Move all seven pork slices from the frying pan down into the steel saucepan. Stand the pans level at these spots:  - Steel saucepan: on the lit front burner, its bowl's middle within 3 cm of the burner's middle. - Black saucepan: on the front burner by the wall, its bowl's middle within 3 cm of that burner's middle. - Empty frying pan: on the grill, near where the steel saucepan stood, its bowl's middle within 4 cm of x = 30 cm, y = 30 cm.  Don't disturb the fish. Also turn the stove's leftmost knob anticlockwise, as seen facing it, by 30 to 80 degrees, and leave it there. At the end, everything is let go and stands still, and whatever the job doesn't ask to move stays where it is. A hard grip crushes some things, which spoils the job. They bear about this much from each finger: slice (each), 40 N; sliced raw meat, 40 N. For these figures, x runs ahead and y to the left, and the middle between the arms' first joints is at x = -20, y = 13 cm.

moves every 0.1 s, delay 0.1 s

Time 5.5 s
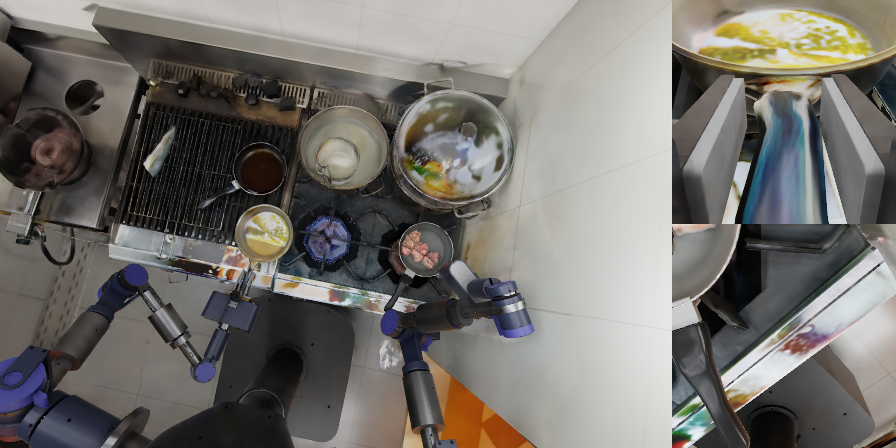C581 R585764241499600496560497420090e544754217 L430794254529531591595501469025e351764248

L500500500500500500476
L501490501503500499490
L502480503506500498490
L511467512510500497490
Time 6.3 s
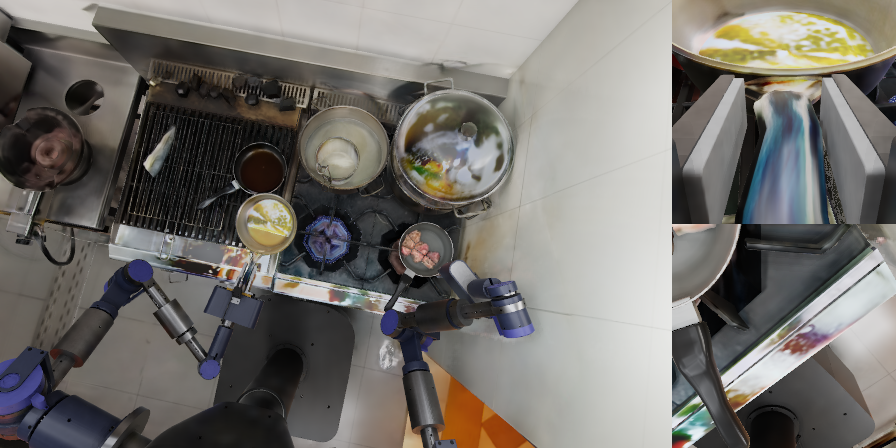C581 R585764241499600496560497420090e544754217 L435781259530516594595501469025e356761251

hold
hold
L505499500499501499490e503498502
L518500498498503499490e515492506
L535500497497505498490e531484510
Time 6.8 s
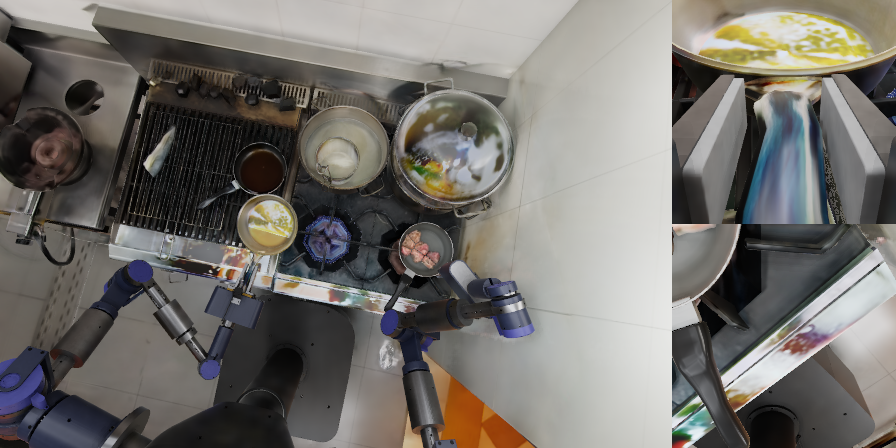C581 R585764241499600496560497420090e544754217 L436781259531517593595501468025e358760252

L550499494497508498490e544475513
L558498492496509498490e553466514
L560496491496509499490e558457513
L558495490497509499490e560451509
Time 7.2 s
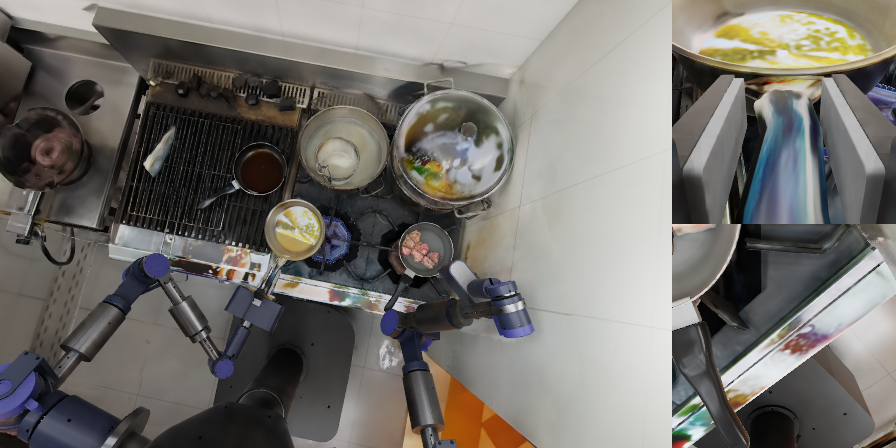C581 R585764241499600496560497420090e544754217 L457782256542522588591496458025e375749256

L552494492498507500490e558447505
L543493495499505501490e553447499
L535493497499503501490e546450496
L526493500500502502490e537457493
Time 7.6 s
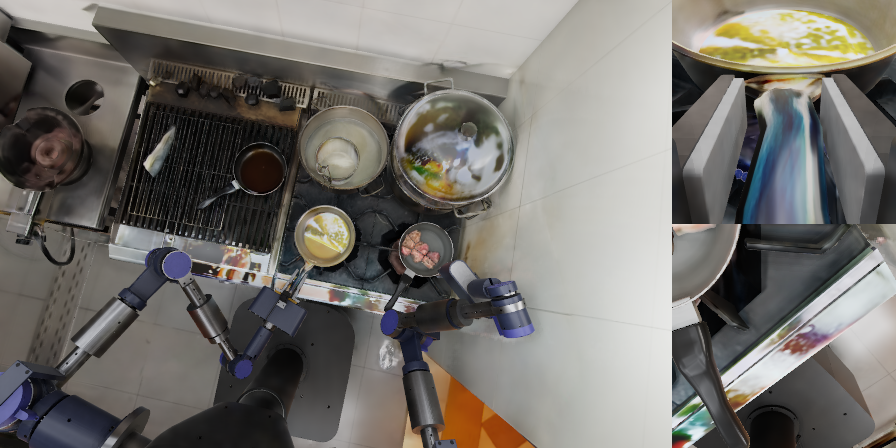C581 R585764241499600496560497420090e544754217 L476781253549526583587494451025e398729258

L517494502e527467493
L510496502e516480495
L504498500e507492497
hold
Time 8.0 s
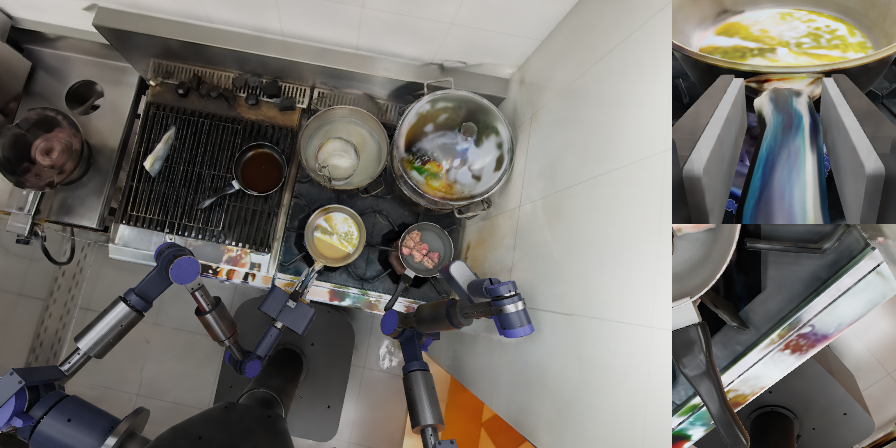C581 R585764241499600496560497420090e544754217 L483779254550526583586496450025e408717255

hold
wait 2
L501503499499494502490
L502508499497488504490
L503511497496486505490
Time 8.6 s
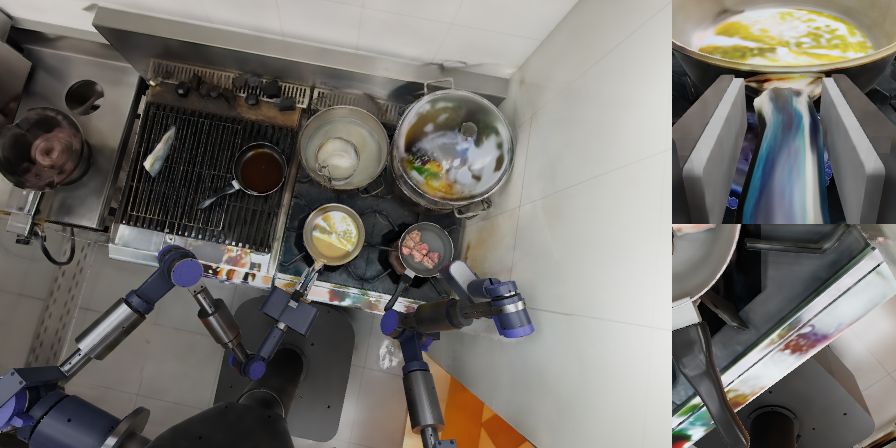C581 R585764241499600496560497420090e544754217 L483780254544528585589497455025e409718253

L502511497496486505490e505527478
L501512497498492503490e498527486
L500515498
L500515499
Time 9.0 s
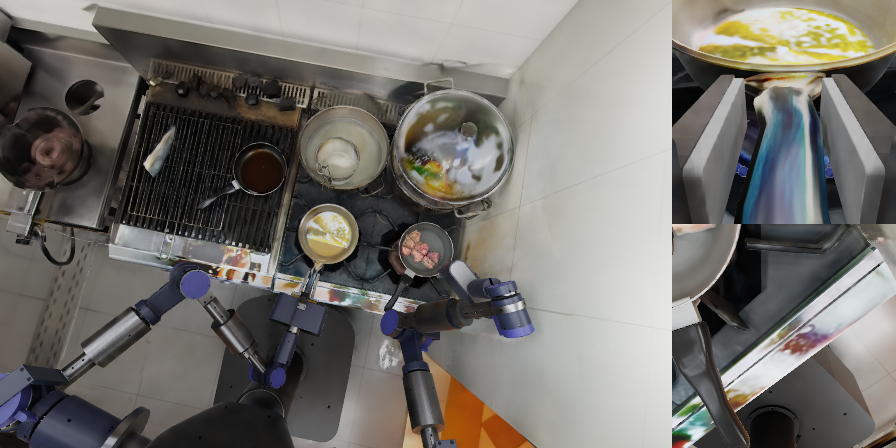C581 R585764241499600496560497420090e544754217 L484785253529533590595501469025e411727246

L500511499
L500505499500500500538e494511499
L500501500500500500538e494508500
L500501499500500500528
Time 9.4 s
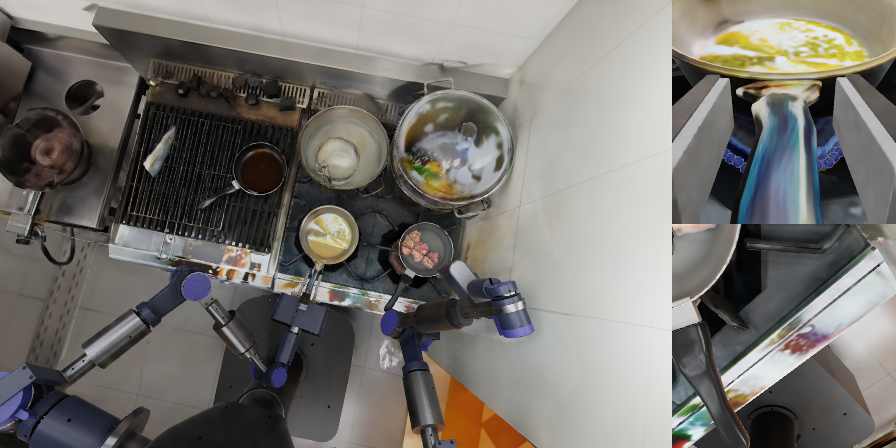C581 R585764241499600496560497420090e544754217 L484787253530532590595500469045e411730245

L500501500500500500505
hold
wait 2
L501486506504500499500
L502472512508500497500
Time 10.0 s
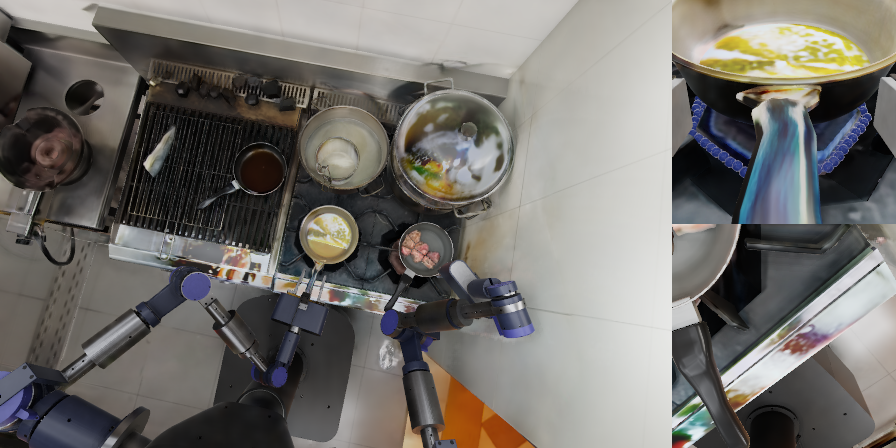C581 R585764241499600496560497420090e544754217 L484787253530532590595500469062e410730245

L503466515510500496500
L503466515510500497500e497496507
L502480509506500498500e496501504
L500495503
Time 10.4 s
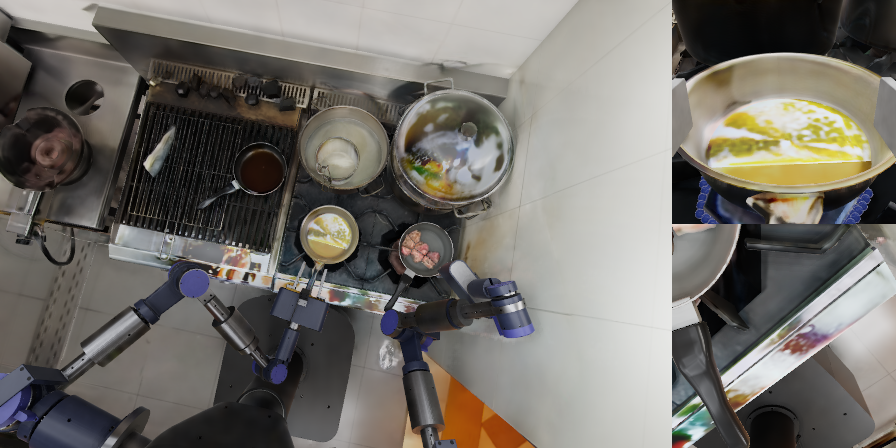C581 R585764241499600496560497420090e544754217 L485774259531518593595500469062e410727247

hold
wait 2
L501501502e498500502
L501504509498501498500e492502508
L501506519497502495500e482505516
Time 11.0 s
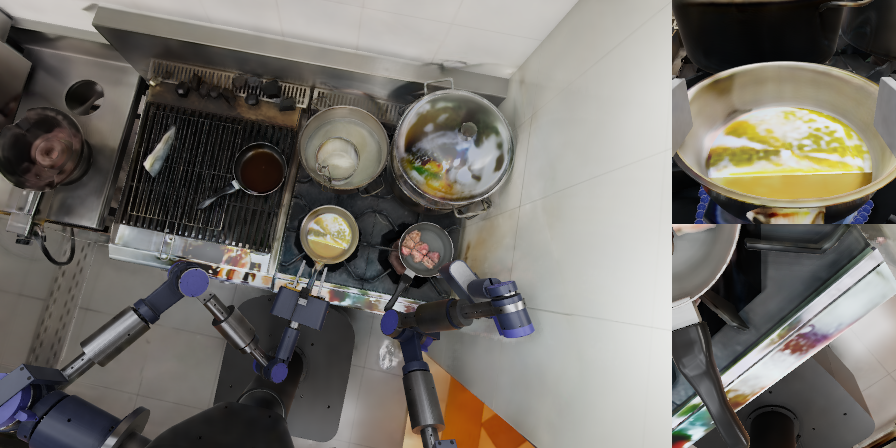C581 R585764241499600496560497420090e544754217 L486774260531518593595499469062e409727248

L500508529496503492500e473508522
L498509537495504490500e463510527
L494508544495504489500e454511530
L490506549496505488500e446512531
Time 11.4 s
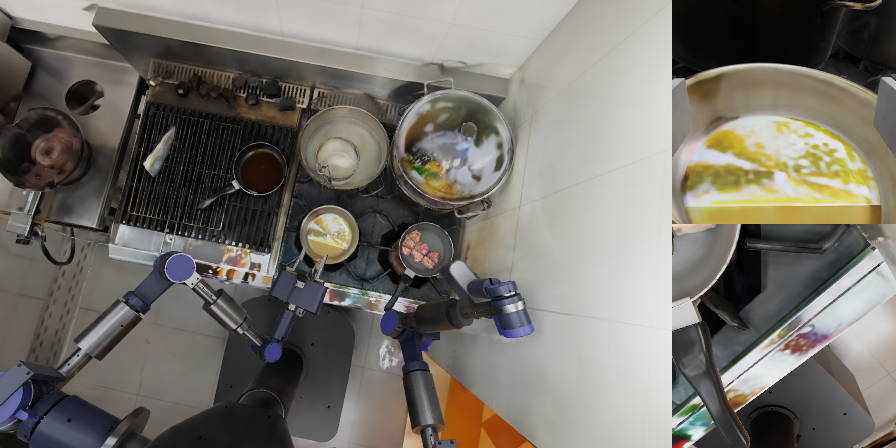C581 R585764241499600496560497420090e544754217 L486777273538519590592485464062e396731257

L485503553497506487500e437511530
L478498555498507488500e428510528
L471494555500508489500e421507524
L463491552502509490500e416504518
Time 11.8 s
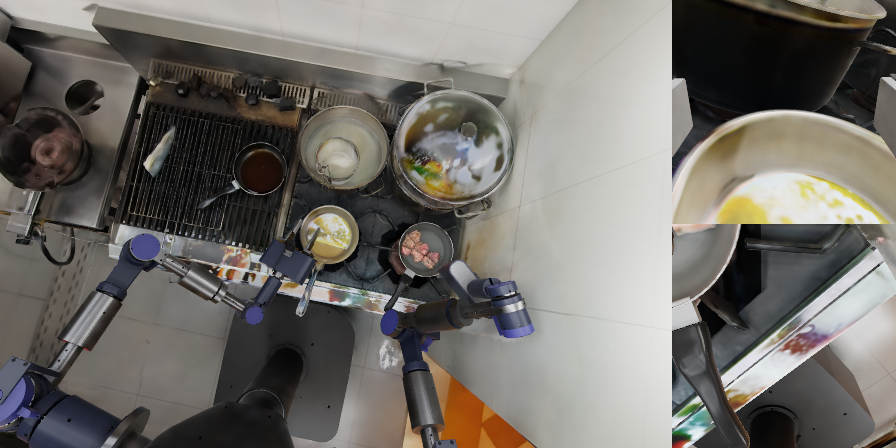C581 R585764241499600496560497420090e544754217 L479777294551515585583467456062e369735269

L456488547504510493500e412499512
L450487541506510496500e411495505
L444487534507510499500e411490498
L440490526507511503500e412484491
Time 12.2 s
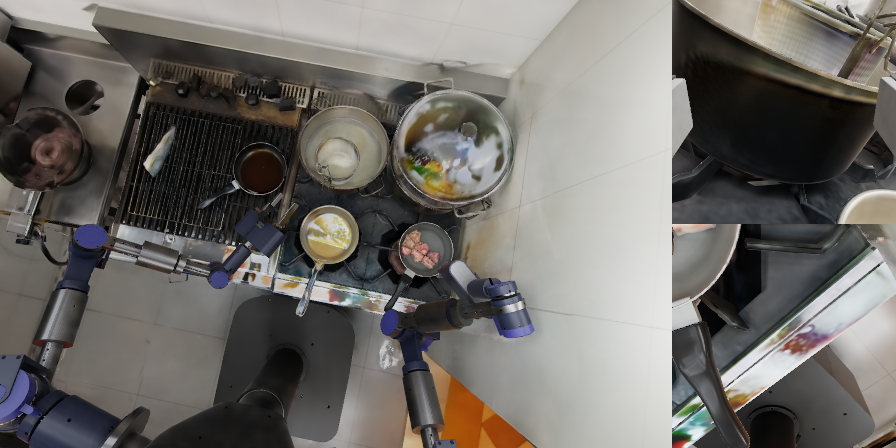C581 R585764241499600496560497420090e544754217 L462771312564504576572463441062e333734273

L437494519508511506500e415479485
L436498513508510509500e422476480
L436504507508509513500e429473476
L437508503507508515500e437471473
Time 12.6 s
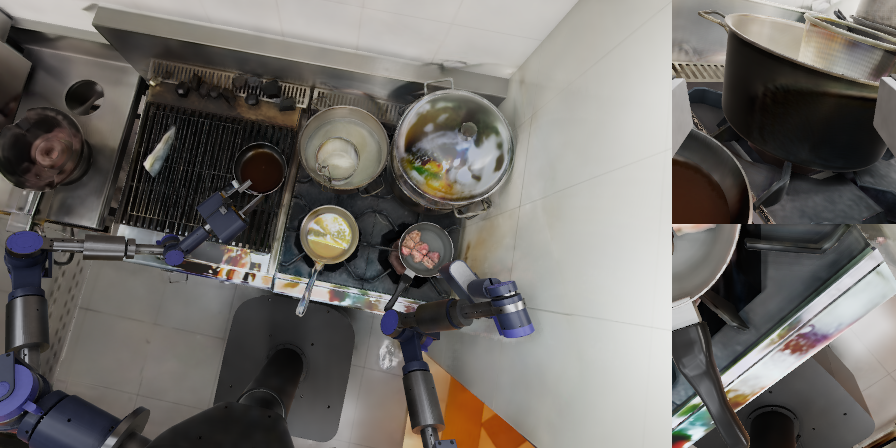C581 R585764241499600496560497420090e544754217 L437769318576503565564477427062e300725266

L439511501506507515500e445471472
L443512500505505515500e454472473
L450512499504504515500e463475476
L458510499503503512500e472479479
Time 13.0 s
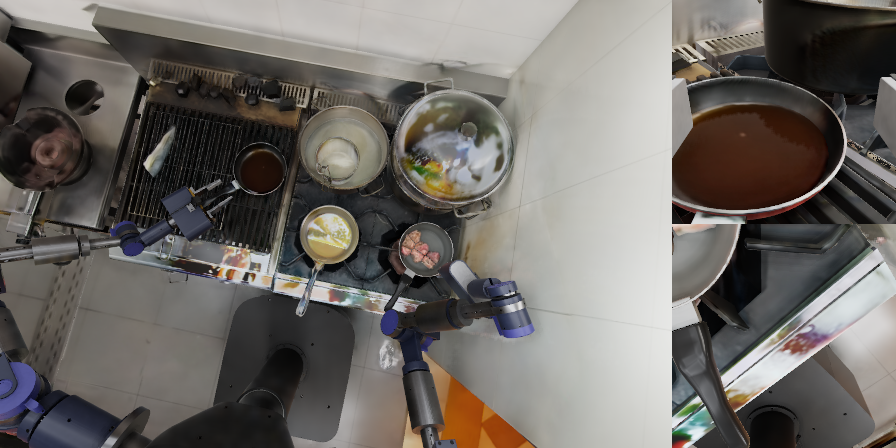C581 R585764241499600496560497420090e544754217 L413773318580515558559497420062e278714256

L468508499502502509500e481484485
L481505499501501506500e489490491
L493501500e496497497
hold
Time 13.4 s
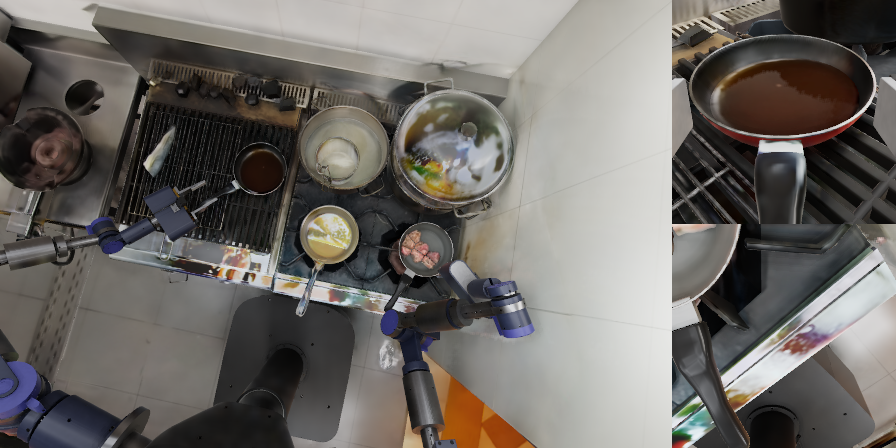C581 R585764241499600496560497420090e544754217 L402776318579523557557505418062e271708250

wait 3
R501501502500499499500e499501499
R504506506502495496500e497505495
R507512512504490493500e493511488
R508517519505485490500e490515482
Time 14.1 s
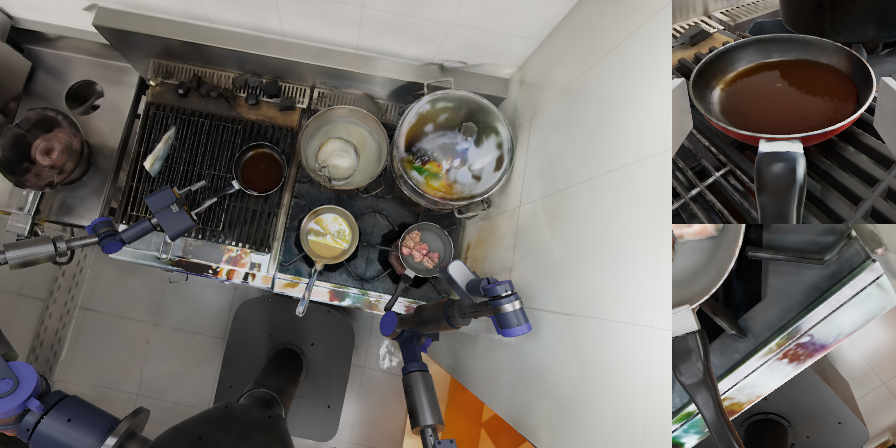C581 R587765243503600498564496423090e543756215 L402776318579523557557505418062e271708250

R505520527507481488500e487519476
R499521535510478488500e484521471
R490521542513477489500e482522466
R478520548515476490500e481522462
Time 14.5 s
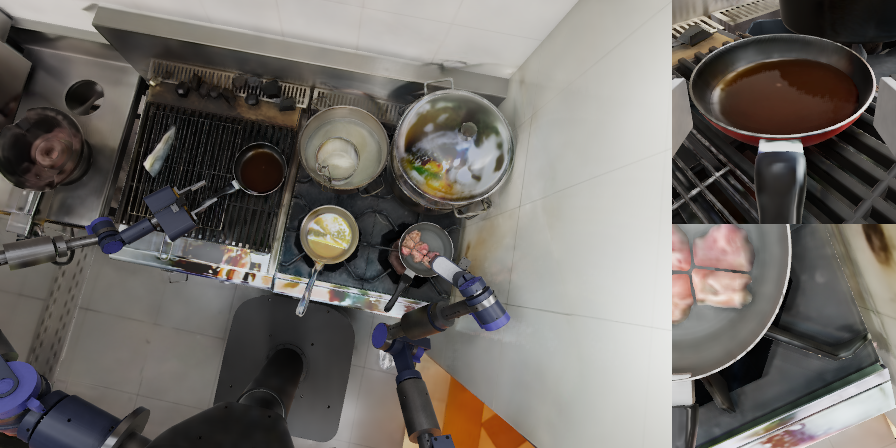C581 R588773256519597514582492444090e537764205 L402776318579523557557505418062e271708250

R466517549517475492500e481521459
R453513548518476495500e481519457
R443507544519478498500e481516457
R436502538520480501500e481513457
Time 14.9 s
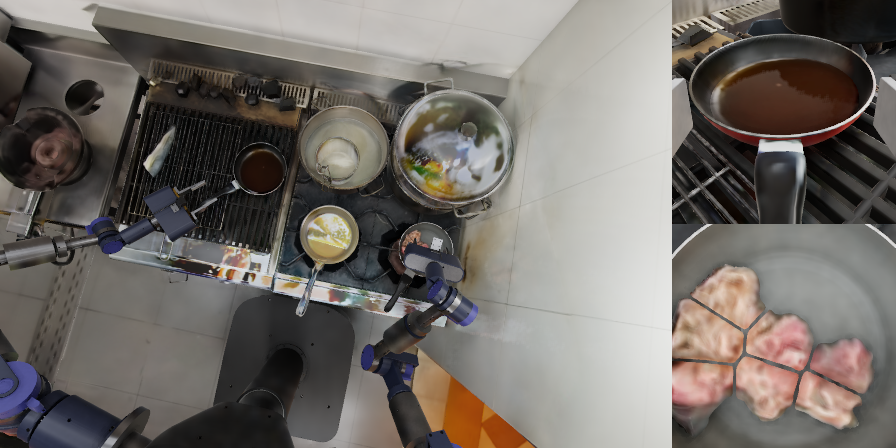C581 R573779277518587546596494474090e529772188 L402776318579523557557505418062e271708250

R435497531519483504500e482510459
R437493523517486505500e485507463
R444490515515489506500e487505467
R454489509513492506500e489503472
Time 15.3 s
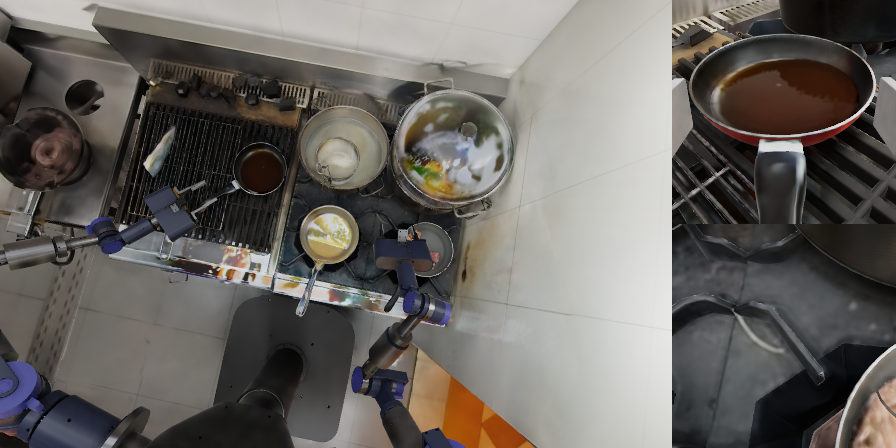C581 R547777290501572570600503496090e523776173 L402776318579523557557505418062e271708250

R466491506510494505500e491502479
R480495502505497503500e495500488
R493498500e498500497
hold
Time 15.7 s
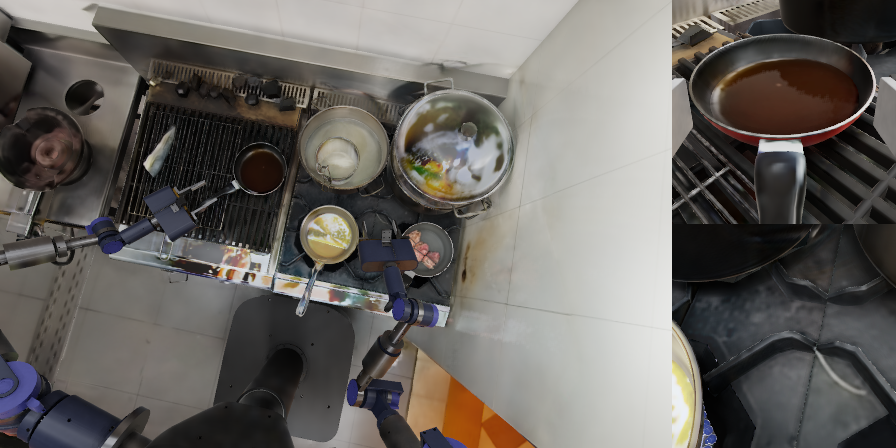C581 R535774292492563577600508504090e520777165 L402776318579523557557505418062e271708250

hold
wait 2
R499500501501499500500e501501498
R499501502503499500500e502502493
R498501502506498499500e503504485
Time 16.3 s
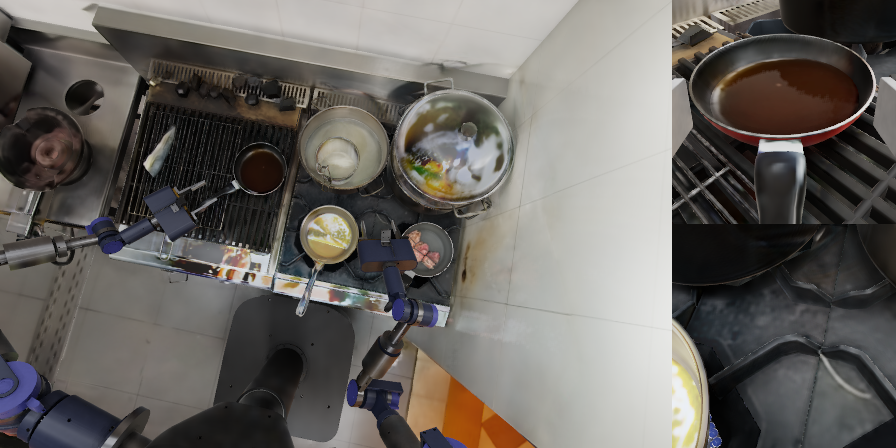C581 R534773292491561578600508505090e520777163 L402776318579523557557505418062e271708250

R497501502508497498500e505505478
R497501501510498498500e506506472
R497500499512498498500e507506466
R498500496513498498500e508505461
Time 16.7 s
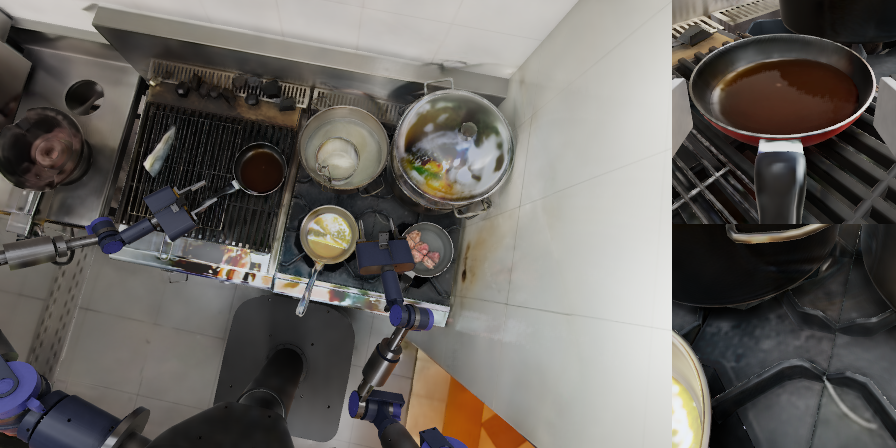C581 R532773293489551586599505509090e521779154 L402776318579523557557505418062e271708250

R501500493513500498500e509503459
R504499489513502499500e509501456
R507498485513503499500e509499455
R512499481512504499500e509496455
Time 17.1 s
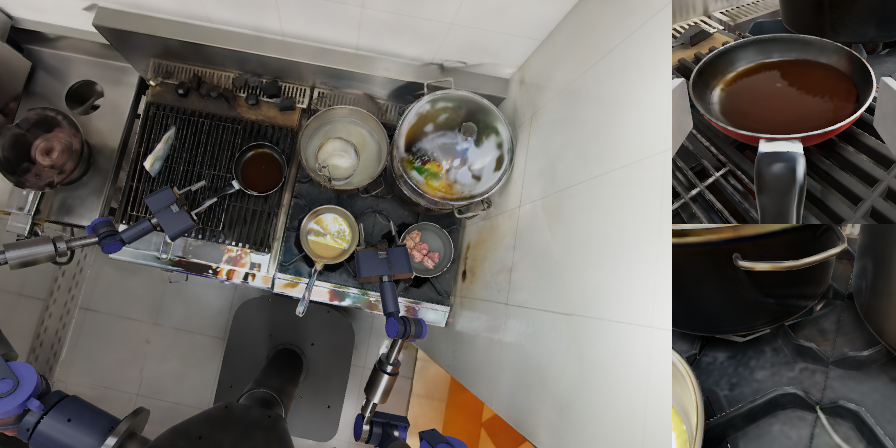C581 R533771290491533594600501509090e525780137 L402776318579523557557505418062e271708250

R516499479511505500500e509494457
R518500477509507501500e508493460
R520501477508507501500e507492463
R520501478506507500500e507491468
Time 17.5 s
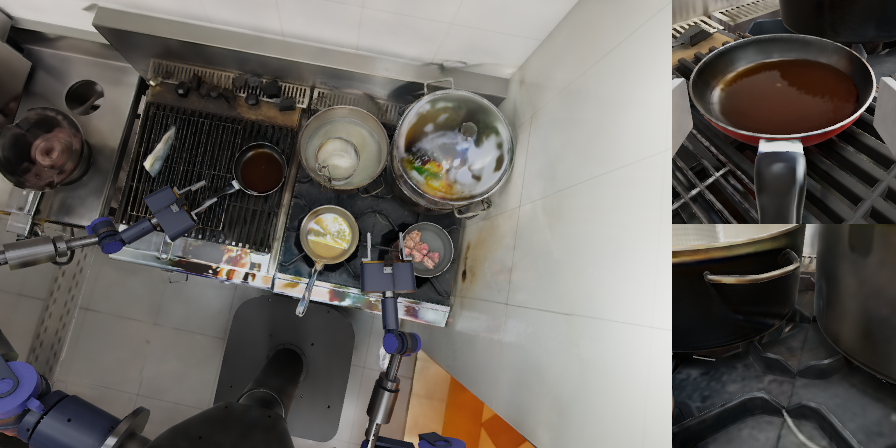C581 R539770283498519598600500502090e528778121 L402776318579523557557505418062e271708250

R519502480504507501500e506492474
R515502484503505500500e504493480
R509502490502503500500e502496488
R504501496e501498495
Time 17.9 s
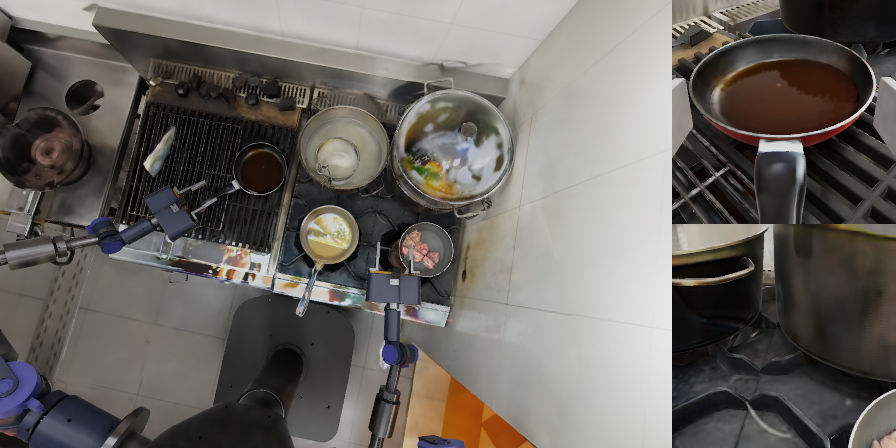C581 R547770275507511599600500492090e530775110 L402776318579523557557505418062e271708250

hold
hold
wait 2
R500499500e500500499
R498493500503501500500e501499498
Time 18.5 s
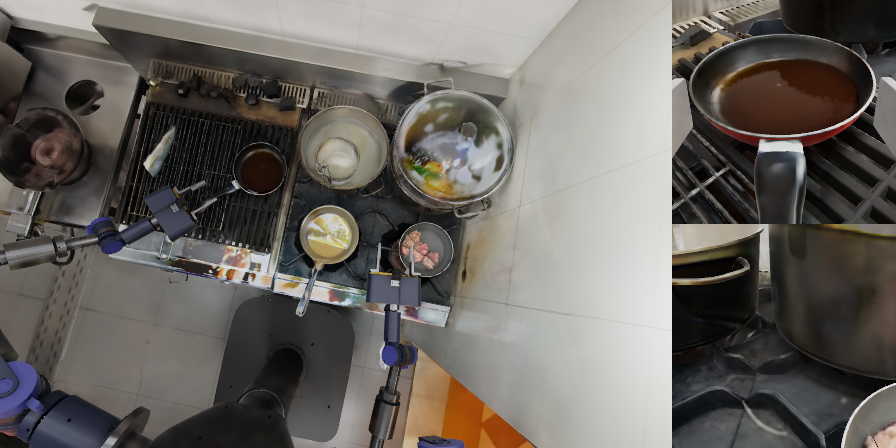C581 R547771274508511599600500492090e530774109 L402776318579523557557505418062e271708250

R497487498507503500500e501499495
R498483495509505500500e501498493
R501484492508507501500e501497492
R505487489508509501500e501497491
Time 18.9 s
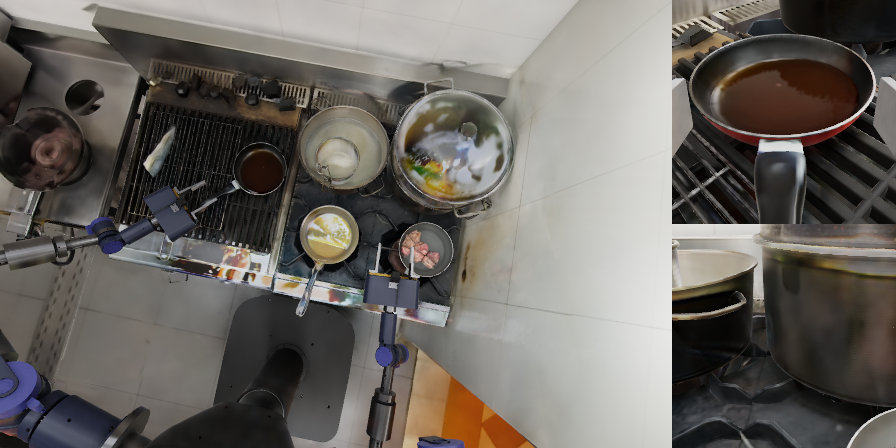C581 R547765273514501599599501486090e531774107 L402776318579523557557505418062e271708250

R510493484506512501500e504497490
R514502479503514502500e504496489
R516513475500515504500e503496489
R517521473497516502500e503496490
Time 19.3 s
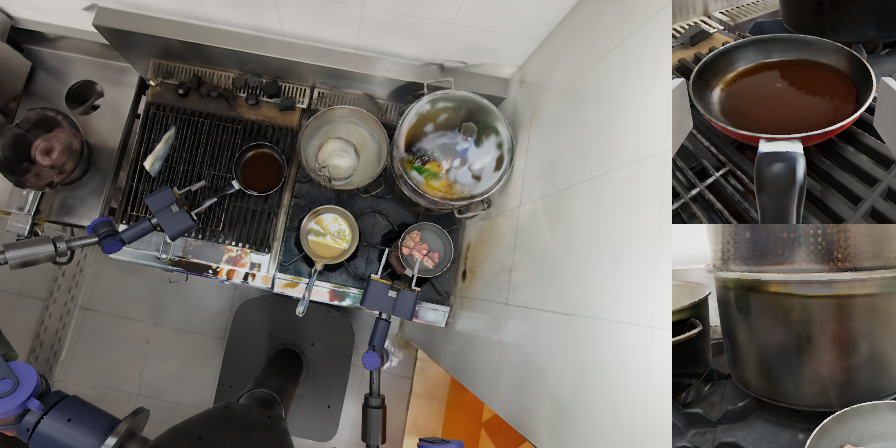C581 R552763266532494595595504468090e532772103 L402776318579523557557505418062e271708250

R516528471494515502500e502496491
R514530471492513502500e502496491
R511528473492511501500e502497493
R507523479494508501500e502498495
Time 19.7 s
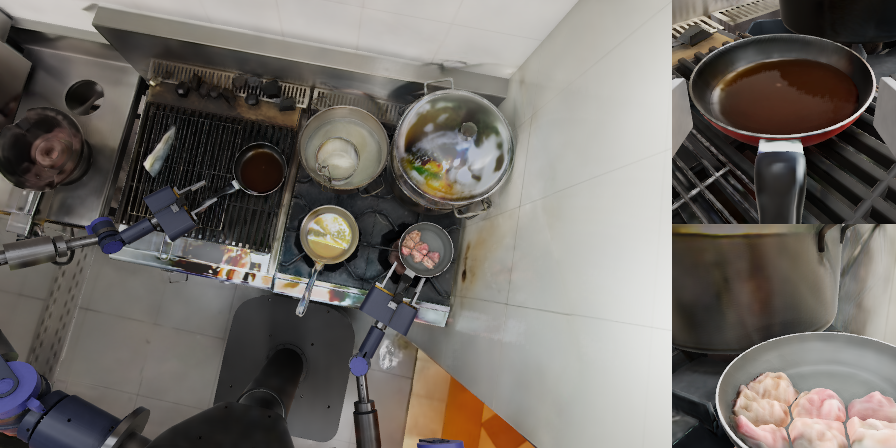C581 R559775254551503586586502449090e533771099 L402776318579523557557505418062e271708250

R504514487496505501500e501499497
R501505495e500500499
hold
hold
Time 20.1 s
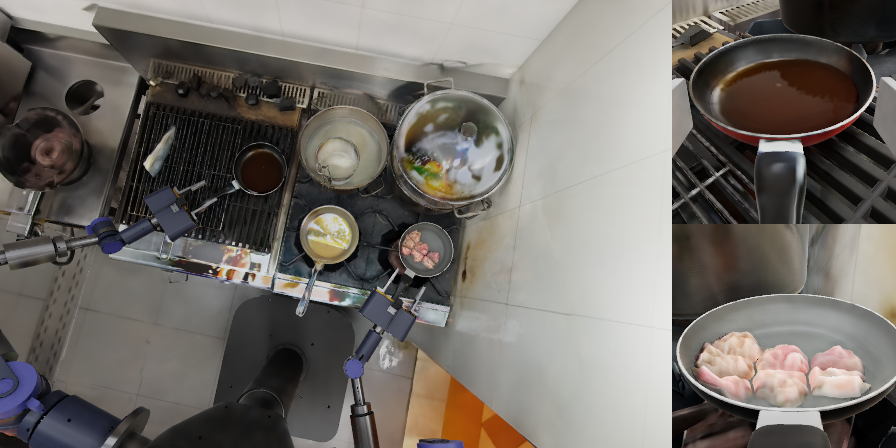C581 R560780249556508582582500443090e533770098 L402776318579523557557505418062e271708250

hold
hold
R500505500498500502473
R500512499495501503473
R499515499495501504488
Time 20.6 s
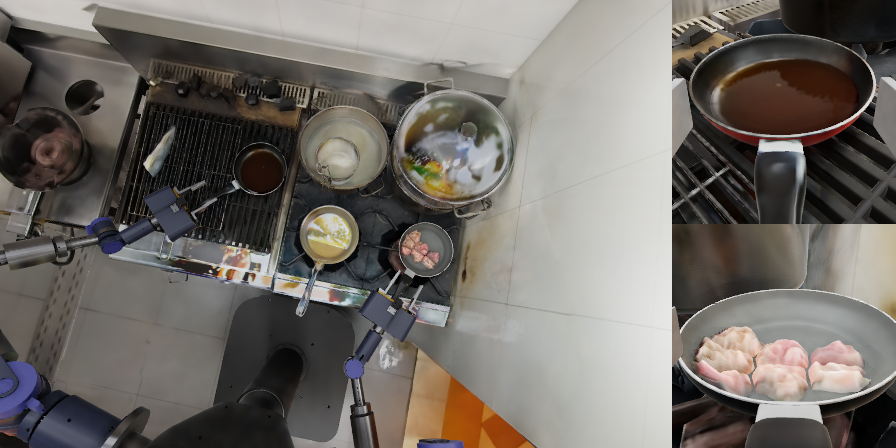C581 R560781249556511582582499443070e533770098 L402776318579523557557505418062e271708250

R499511499496500504500e508505503
R500511499496500503500e513507504
R499513500495501503500
R499514499495501504500
